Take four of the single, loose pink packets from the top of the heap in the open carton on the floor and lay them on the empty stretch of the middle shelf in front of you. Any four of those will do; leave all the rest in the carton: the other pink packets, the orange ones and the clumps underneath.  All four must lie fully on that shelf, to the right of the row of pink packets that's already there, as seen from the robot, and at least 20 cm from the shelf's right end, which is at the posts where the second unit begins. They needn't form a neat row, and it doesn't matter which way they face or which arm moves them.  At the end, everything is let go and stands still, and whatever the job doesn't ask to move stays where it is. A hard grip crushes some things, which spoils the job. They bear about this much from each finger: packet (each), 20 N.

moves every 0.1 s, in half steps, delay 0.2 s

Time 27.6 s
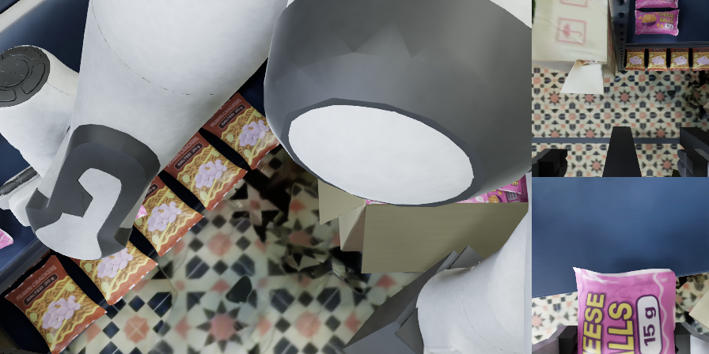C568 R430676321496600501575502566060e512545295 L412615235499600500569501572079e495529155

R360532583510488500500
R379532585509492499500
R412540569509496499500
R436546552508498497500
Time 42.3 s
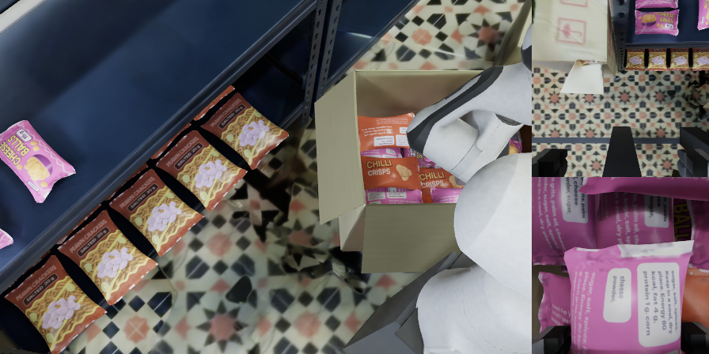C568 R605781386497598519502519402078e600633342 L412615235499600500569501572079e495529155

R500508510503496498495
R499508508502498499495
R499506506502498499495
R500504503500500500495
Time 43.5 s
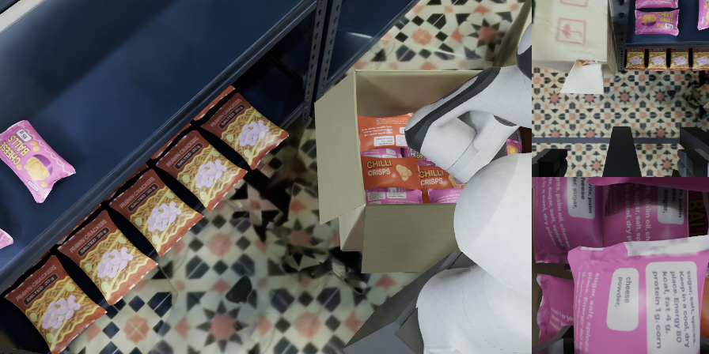C568 R605783387498598520504520402055e600635342 L412615235499600500569501572079e495529155

R502484499
R497460495
R492438489
R487416482
R484402474
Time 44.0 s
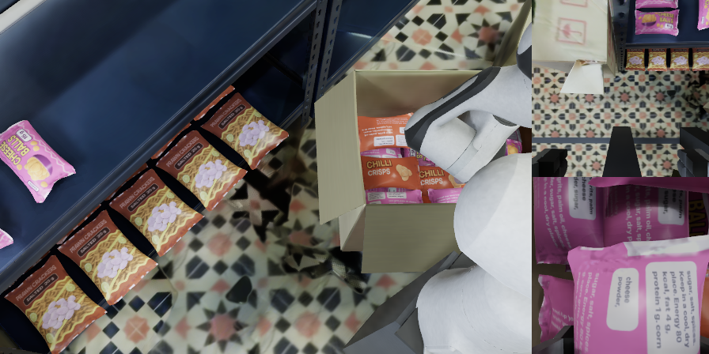C568 R605782388498598521504521402055e600635342 L412615235499600500569501572079e495529155

R484392470
R484388467
R488410469
R492434474
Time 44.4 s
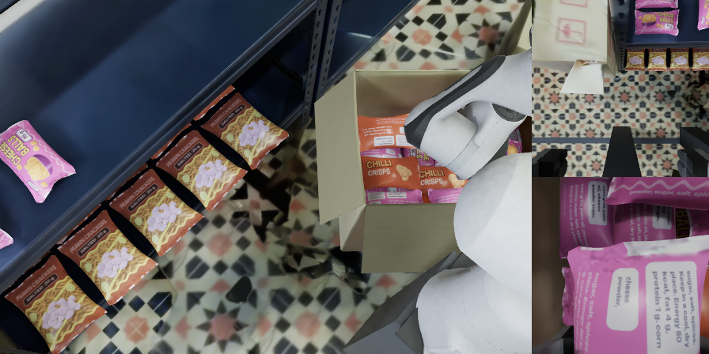C568 R603773387499598522504522403055e601627344 L412615235499600500569501572079e495529155

R497456478
R499472481
R499478484
R499480484
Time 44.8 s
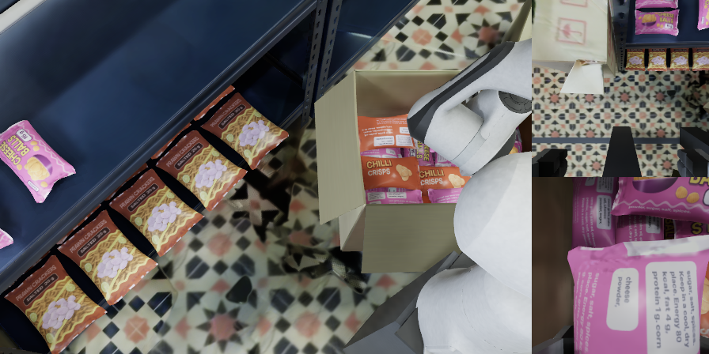C568 R602766385498598521504521402055e602619346 L412615235499600500569501572079e495529155

R499480488
R498482494
R499488498
R498494501
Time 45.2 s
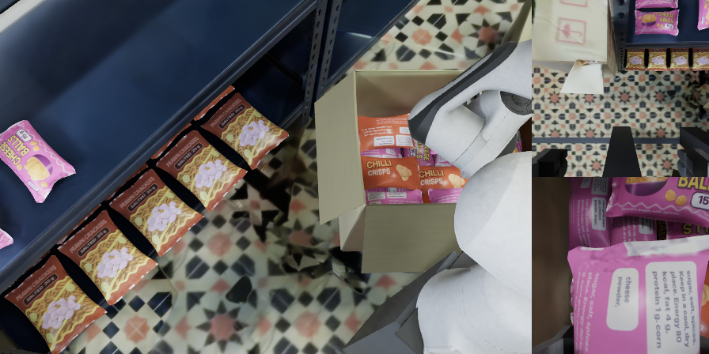C568 R602765383498598520504520402055e603617346 L412615235499600500569501572079e495529155

hold
R500506500
R500508500
R500506500
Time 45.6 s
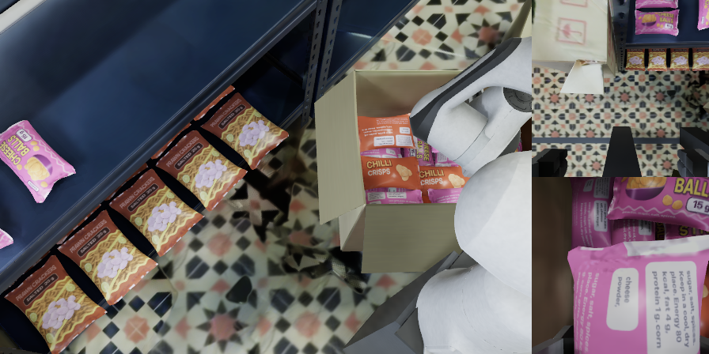C568 R602763383498598520504520402055e604615346 L412615235499600500569501572079e495529155

R500506500
R500506500
R500506500
R500506500
R500506500
R505524504497500500500
R509540506
R514554510496502498500
R519564513495502496500
R520570515494504495500
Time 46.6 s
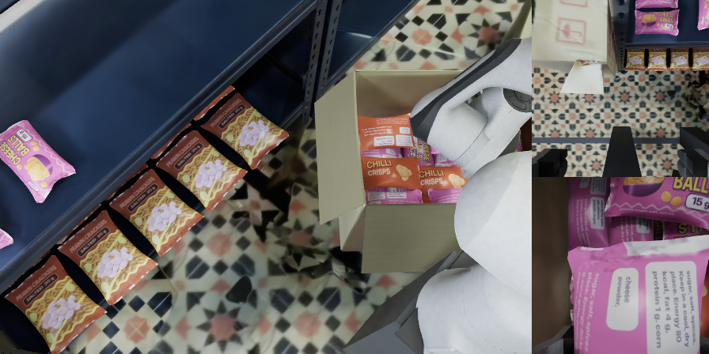C568 R602764383497598519504519402055e603617346 L412615235499600500569501572079e495529155

R520572518495504493500
R515566519495504493500
R511562519498504494500
R510552518498504494500
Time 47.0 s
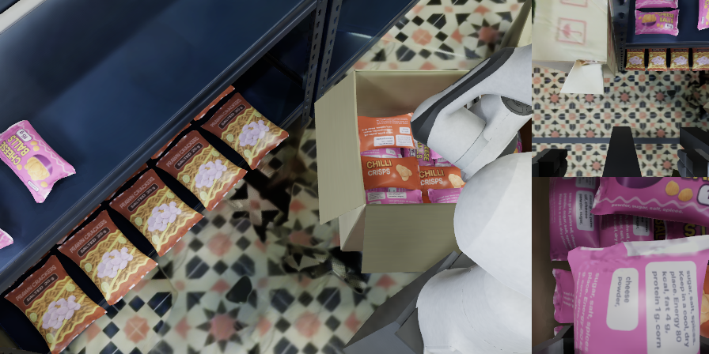C568 R604772383497599516503516401055e602623345 L412615235499600500569501572079e495529155

R509546516499504496500
R508540514499506496500
R506536513500506497500
R506526513500504497500
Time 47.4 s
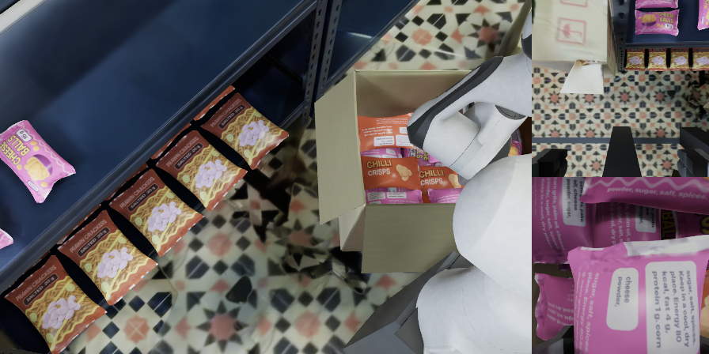C568 R605779384498599515504515401055e599630344 L412615235499600500569501572079e495529155

R504518512
R504512512500504497523
R504508512500504497523
R502506510500504497514
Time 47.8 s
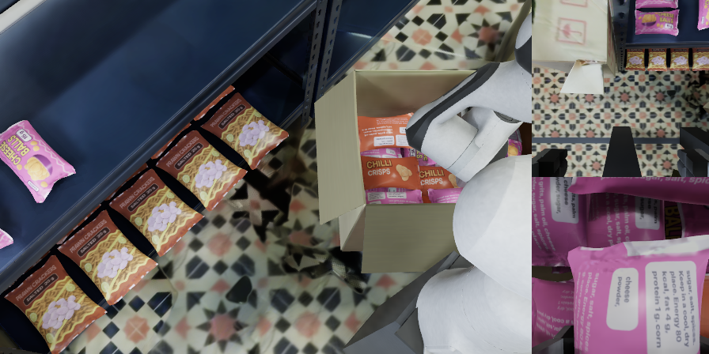C568 R605782384498599515503515401059e599633343 L412615235499600500569501572079e495529155

R500508503
R501508502
R500508503
R500488500
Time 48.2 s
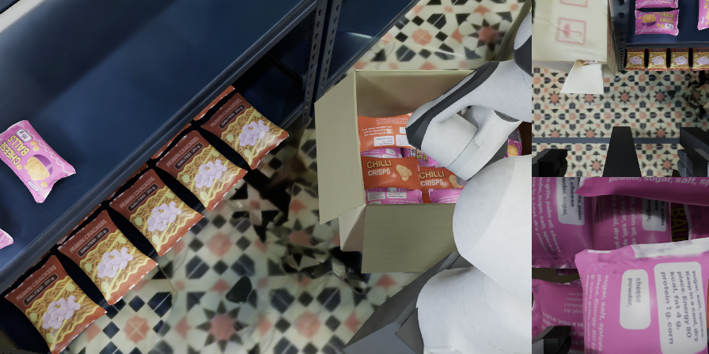C568 R606782385499599515503515401078e598633343 L412615235499600500569501572079e495529155

R499470496
R497456492493500500500
R498440490486500500500
R495428489478500500500
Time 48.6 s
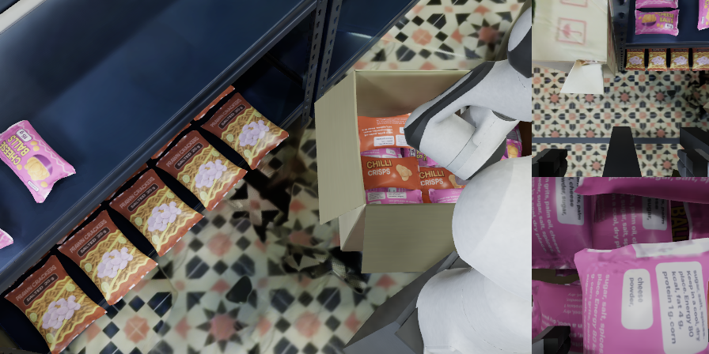C568 R605782385500599515502515401078e596633344 L412615235499600500569501572079e495529155

R495416489474500501500
R494424492478500500500
R496438491486500500500
R497454485491500501500
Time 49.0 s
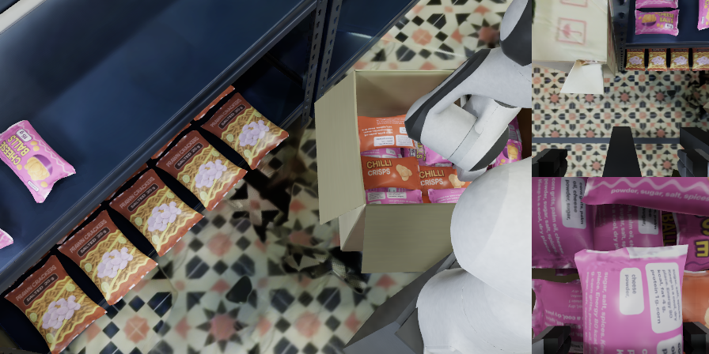C568 R605778385500600507501507400078e593628348 L412615235499600500569501572079e495529155

R501466480
R503472481
R503474483
R501474487
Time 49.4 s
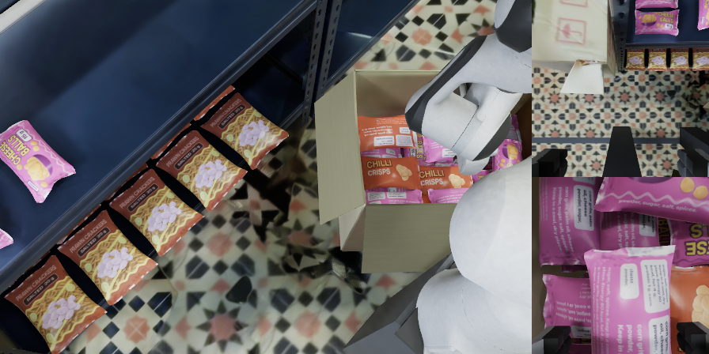C568 R605774386501600504501504400078e590623350 L412615235499600500569501572079e495529155

R498478487
R495488486
R494496487
R493504493
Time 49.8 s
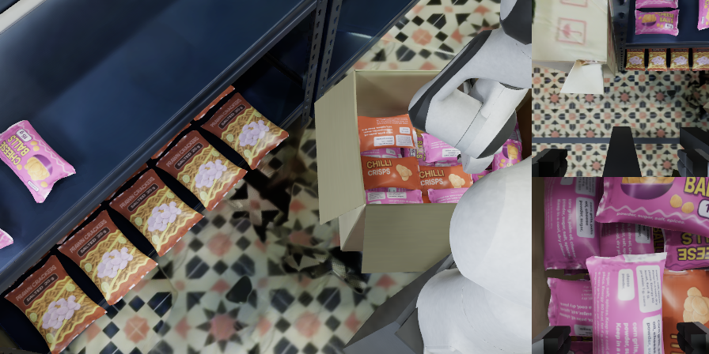C568 R606771385501600503501503400078e591620351 L412615235499600500569501572079e495529155

R493508497
R495508503
R499508506
R502508506
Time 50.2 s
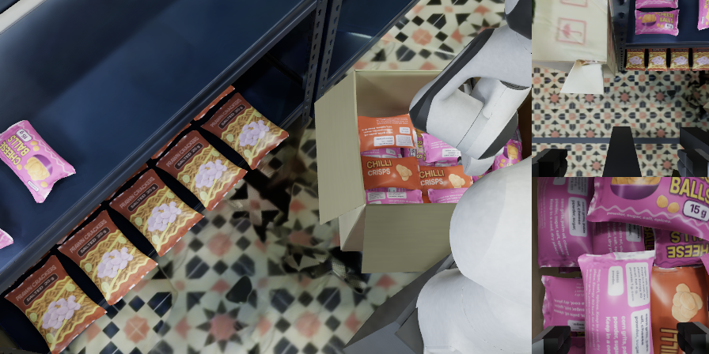C568 R605770383500600502501502400078e591618351 L412615235499600500569501572079e495529155

R503508505
R503508505
R503508505
R502508503
R501508504
R501508502
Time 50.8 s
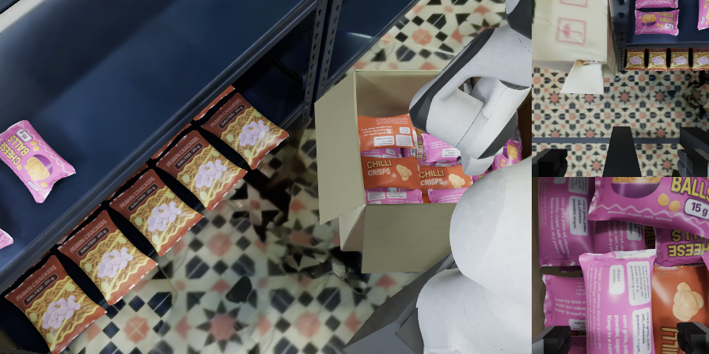C568 R605770383500600502501502400078e592618351 L412615235499600500569501572079e495529155

R500506500
R500504500
hold
hold
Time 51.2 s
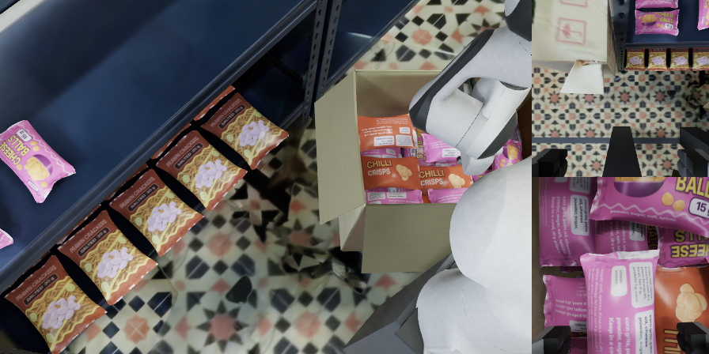C568 R605771384500600502501502400078e592619351 L412615235499600500569501572079e495529155

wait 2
R497522502504500499500
R495546503510500500500
R496556505509500499500
R501562504507500500500
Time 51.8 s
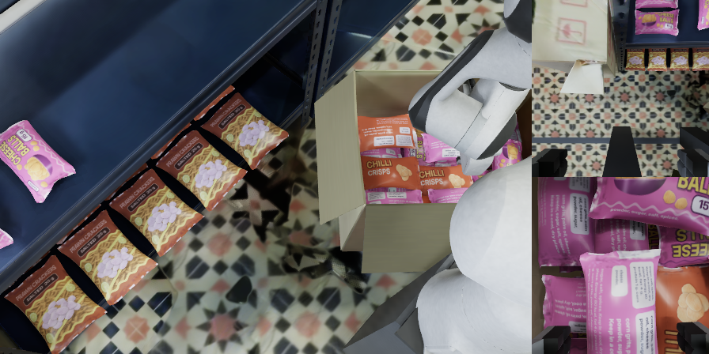C568 R605772384499600503501503400078e592621350 L412615235499600500569501572079e495529155

R502552503
R503540508
R503522508
R501510509
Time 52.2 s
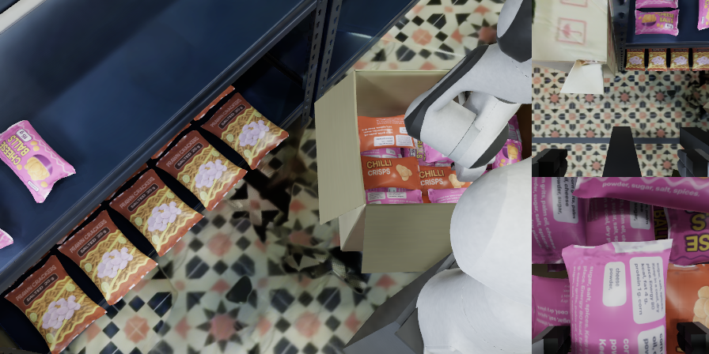C568 R604779384499600504501504400078e592627348 L412615235499600500569501572079e495529155

R500504507
R501500504
R500500503502498499495
R500500503502498499495
